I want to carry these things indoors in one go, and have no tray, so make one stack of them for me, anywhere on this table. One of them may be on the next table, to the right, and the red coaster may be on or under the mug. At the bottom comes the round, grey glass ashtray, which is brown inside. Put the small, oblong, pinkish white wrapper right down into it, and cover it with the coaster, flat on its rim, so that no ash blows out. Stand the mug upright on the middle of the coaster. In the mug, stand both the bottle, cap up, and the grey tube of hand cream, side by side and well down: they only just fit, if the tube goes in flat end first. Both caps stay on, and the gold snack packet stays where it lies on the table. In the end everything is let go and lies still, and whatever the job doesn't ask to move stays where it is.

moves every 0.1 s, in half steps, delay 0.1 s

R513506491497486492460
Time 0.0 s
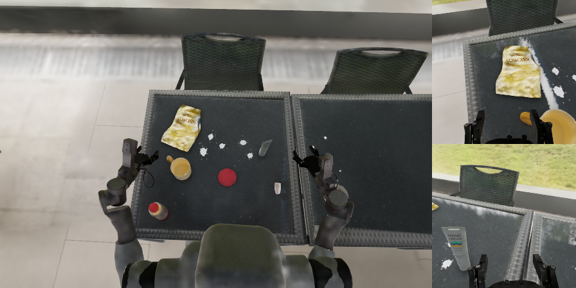C568 R596764355472530591596499530070e587752219 L430759353523556580596500472070e430752226

R528510481495472487460
R546514477494468481466
R544514477494468481484
R542514477494468481494
R544512479492468481500
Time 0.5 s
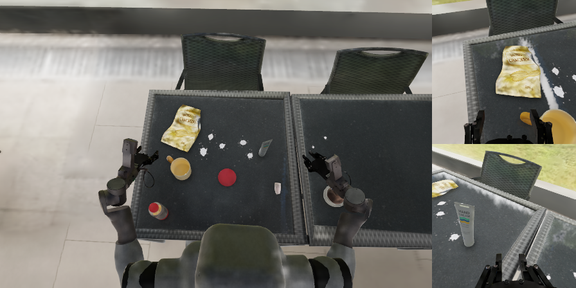C568 R601767349454538580584489554026e603747221 L430759353523556580596500472070e430752226

R544514479492468481500
R542512479492468481500
R540514480490470481500e583438523
R540512480492470481500e583428523
R541520473487468477500
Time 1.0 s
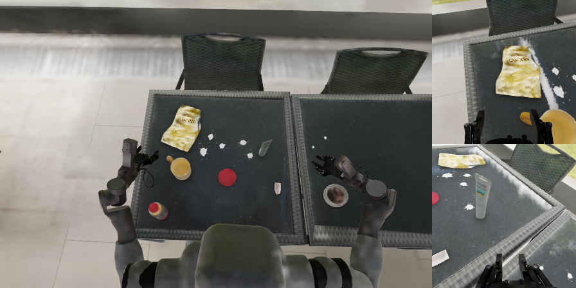C568 R610770344440551561562482576025e621736228 L430759353523556580596500472070e430752226

R539520474486470477500
R540512482487472477500e552432539
R540512482488472479500e551428541
R544516475483472476500
R542516477483474476500
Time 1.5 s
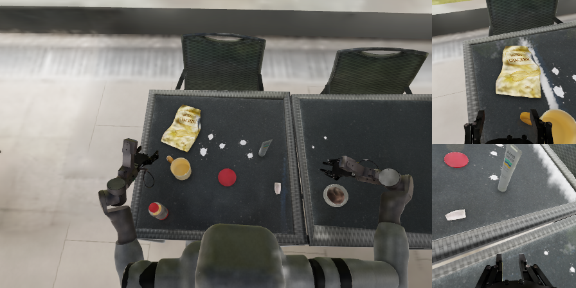C568 R620775337438569537535483592025e634720237 L430759353523556580596500472070e430752226

R540510484483480474500
R542512479479486470500
R540512478477498472500
R540512478475508473500e515450510
R536512480480518478500e516448500
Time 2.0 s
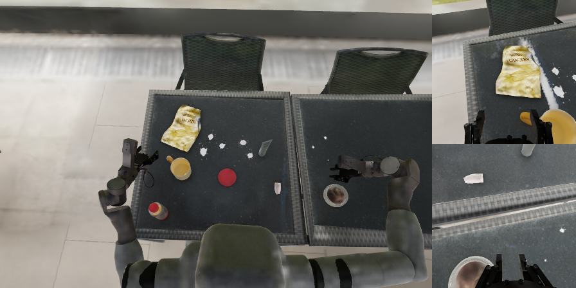C568 R630779331453587515522495597025e640707244 L430759353523556580596500472070e430752226

R536512480484526480500
R538516476486530483500
R533518472489532487500
R535520472489534489500
R535520472491534489500
